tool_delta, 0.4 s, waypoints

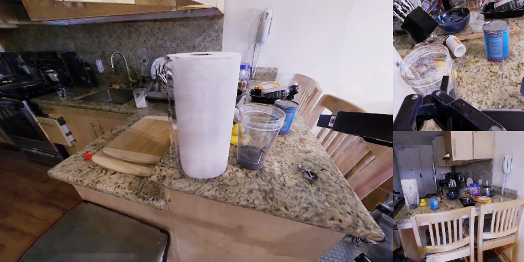R 256 133 225, -12 35 93, 97 25 3, 88. Camera 303, -1 53 85, 100 2 0

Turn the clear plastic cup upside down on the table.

R390452584543501456500
